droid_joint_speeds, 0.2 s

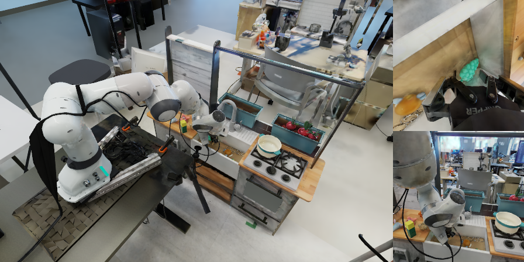R joints -30 83 16 -72 23 161 -21, 665 -153 90, 27 30 -92, 43 81 39, 67. Camera -171 -677 1152, 56 42 -71, 60 -80 0

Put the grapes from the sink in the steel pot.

[0.23, -0.10, -0.25, -0.08, -0.05, 0.08, 0.26, 0.21]
